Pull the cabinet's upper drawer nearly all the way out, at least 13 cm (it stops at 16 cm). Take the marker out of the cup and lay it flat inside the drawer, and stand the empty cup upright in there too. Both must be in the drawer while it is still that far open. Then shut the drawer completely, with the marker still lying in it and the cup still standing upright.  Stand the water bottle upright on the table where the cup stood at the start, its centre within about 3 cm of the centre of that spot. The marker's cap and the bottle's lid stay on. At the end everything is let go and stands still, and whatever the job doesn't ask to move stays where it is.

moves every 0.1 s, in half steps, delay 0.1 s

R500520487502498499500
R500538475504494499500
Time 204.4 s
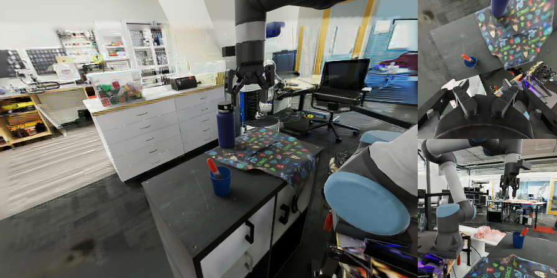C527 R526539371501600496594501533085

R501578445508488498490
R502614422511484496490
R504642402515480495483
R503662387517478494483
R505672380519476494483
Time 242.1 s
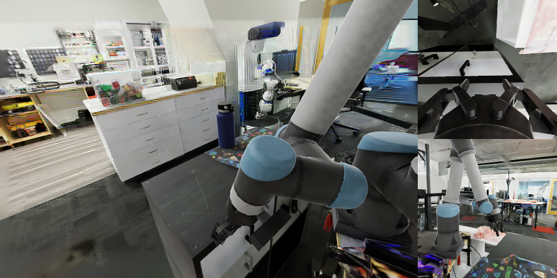C527 R505608326481595525419499441085

R520366664487520494500
R516372678487520494500
R513376687488522496500
R512376690486522496500
R512376692486522496500
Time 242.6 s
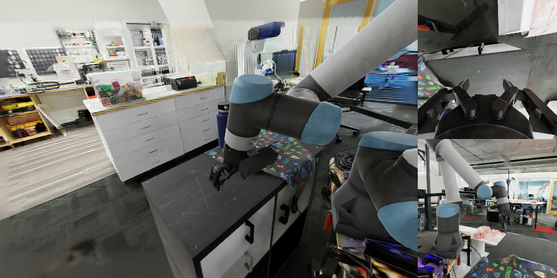C527 R507588350487597521413499450085

R513376694486522496500
R513376694486520496500
R511376694487520494500
R511376694487520494500
R511378694487522494500
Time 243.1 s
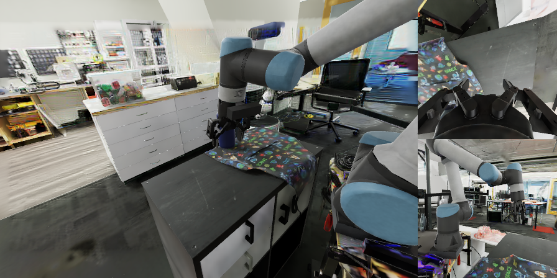C527 R509570379491598515408498460085

R511382694485522494500
R512390698485522494500
R513398702486522496500
R515412708486522496500
R517424713485522494500
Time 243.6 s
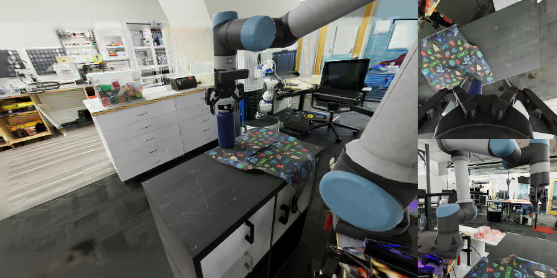C527 R510554406496599510405499470085

R520442715485522494500
R522458714485522494500
R519474687488520496500
R518488658489516497500
R515496617491512499500
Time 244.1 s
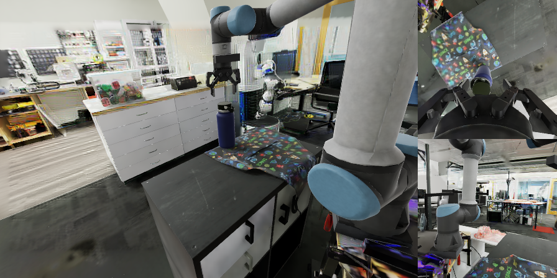C527 R512544437499600504402500482085

R510500583493508498500
R507502553496506499500
R504502530
R503502516
R502502508
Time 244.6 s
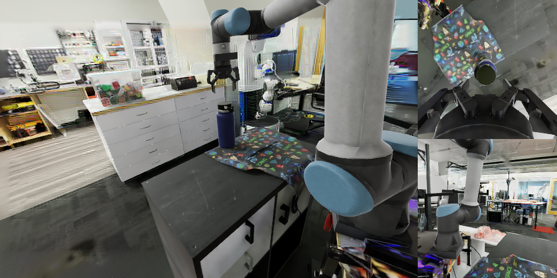C527 R514543452500600500401500487085

R501502504
hold
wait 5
R500520500
R500540500
R498568501
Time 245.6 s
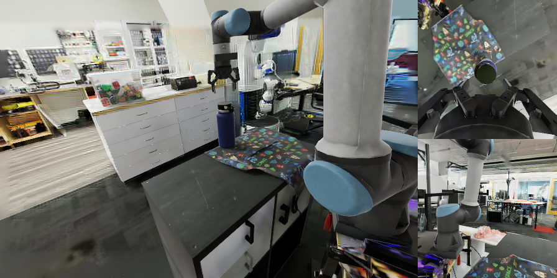C527 R514543453500600500401500487085

R497588499
R499590498
R499586498
R499572496
R499558496
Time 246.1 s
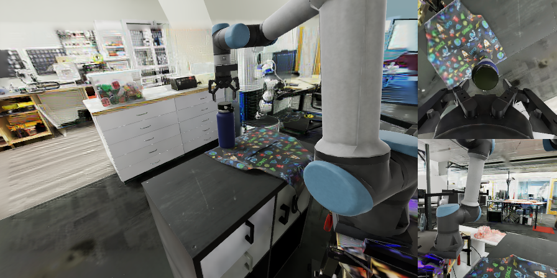C527 R514555453500600500401500488085

R499540496
R499526496
R499516496500498500460
R499510496500498500460
R499506496500498500460
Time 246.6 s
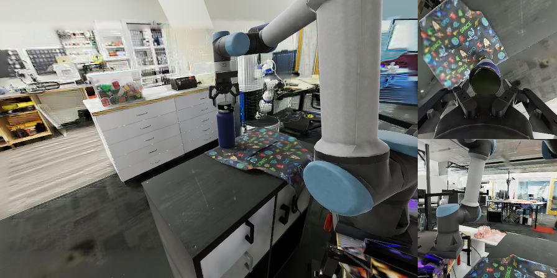C527 R514560453500600500401500488085

hold
R499500498500500500460
R499500498499500498460
R500486500499500498460
R500472500499500498460
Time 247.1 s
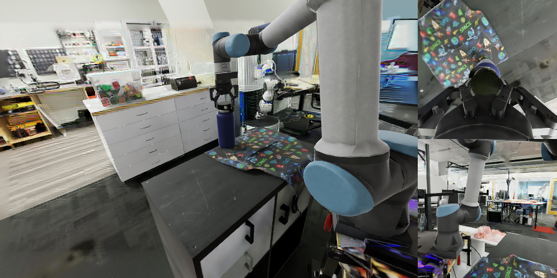C527 R514561453500600500401500487066

R500454500
R501436502
R501434502
R501434502
R499448503
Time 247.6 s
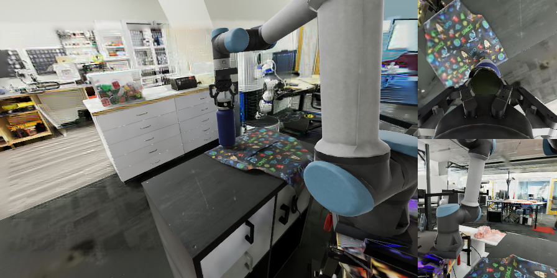C527 R514557453501600499401501487066

R499460504
R499470504
R499476504
R501478504
R501480504
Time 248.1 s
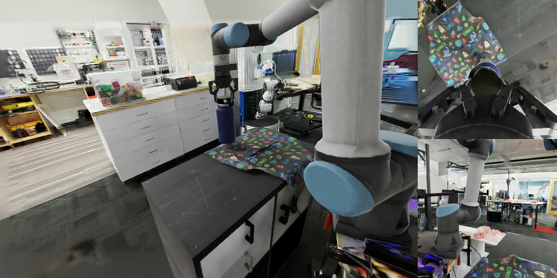C527 R514554452501600499401501487066

R501482504
R501486502
R501492502
hold
hold
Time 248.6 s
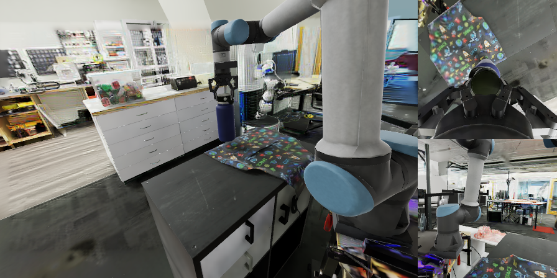C527 R514551453501600500401501487066

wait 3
R497504484
R495502466
R490502430
R484500400
R479500370
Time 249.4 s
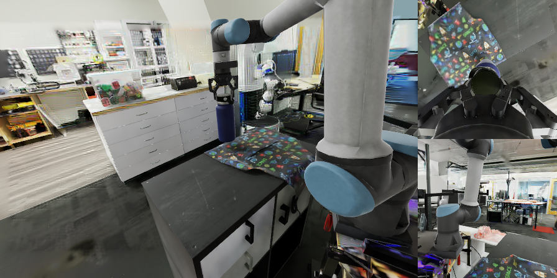C527 R513551449501600500401501487066

R474500351
R472500339
R472500330
R473500328
R472500326
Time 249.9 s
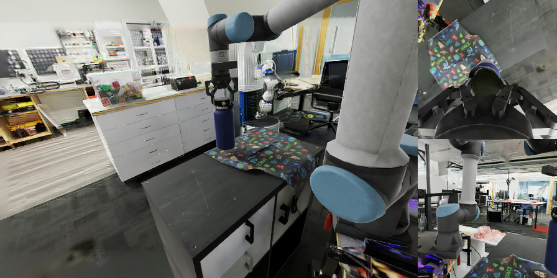C527 R510550430501600500401501487066

R472500326
R472500326
R474500325
R474502323
R474502323
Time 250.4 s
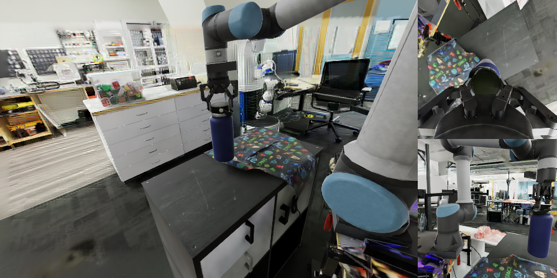C527 R505549402501600500401501487066

R474502323
R476506331
R478512337
R483530371
R489548401
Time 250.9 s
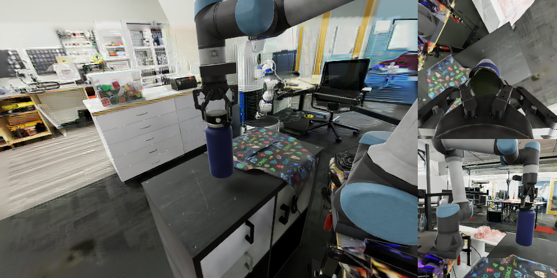C527 R501549377501600500401501487066

R493558435
R496564461
R499558477
R500550487
R499538492
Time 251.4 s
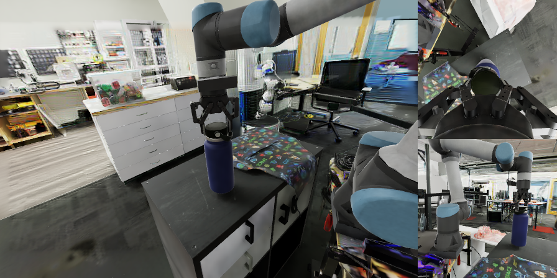C527 R500557368501600500401501487066

R501526496
R501518496498500501519
R501512496498500501519
R501510496498500501519
R501508496500500500519
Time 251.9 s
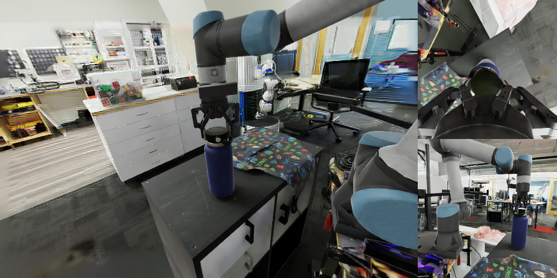C527 R500560367500600500401500487067

R501506497500500500517
R501504497
hold
hold
R500480500
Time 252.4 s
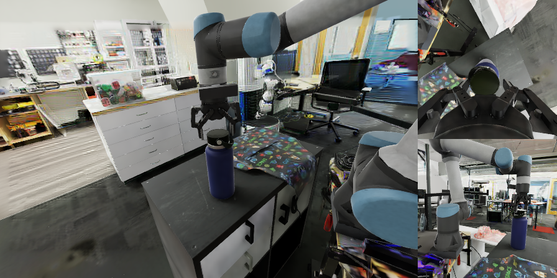C527 R500560367500600500401500487085

R500458500
R500422500
R498392501
R498384501
R498386501
R499408503
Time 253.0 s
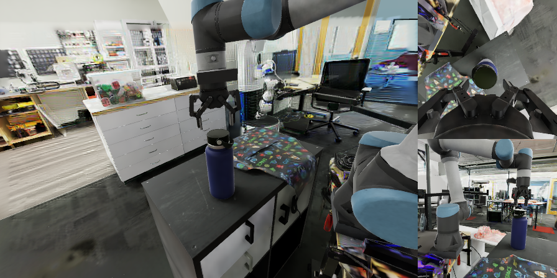C527 R500550367500600500401500487085

R501428502
R501450502
R501468502
R499480503
R499486503
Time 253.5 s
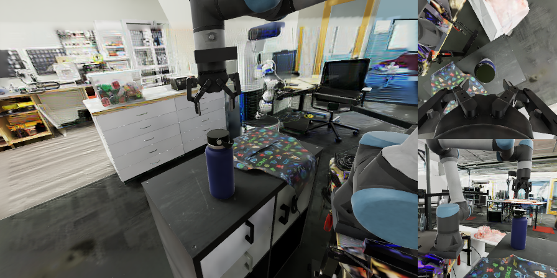C527 R500541367500600500401500487085

R499490503
R499492503
R501492502
R501494502
hold
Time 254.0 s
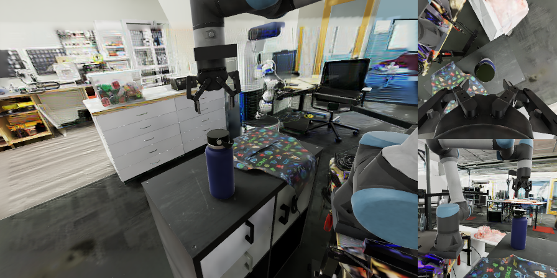C527 R500540367500600500401500487085

hold
hold
hold
hold
hold
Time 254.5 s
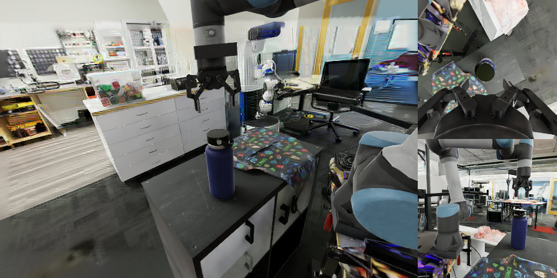C527 R500539367500600500401500487085

hold
hold
hold
hold
hold
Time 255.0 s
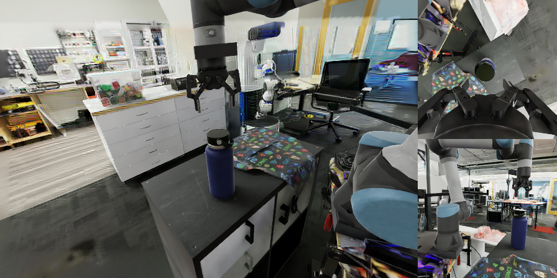C527 R500539367500600500401500487085

hold
hold
hold
hold
hold
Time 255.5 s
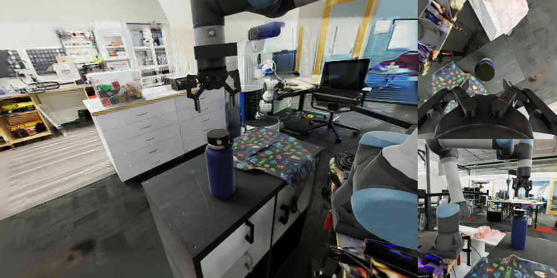C527 R500539367500600500401500487085

done
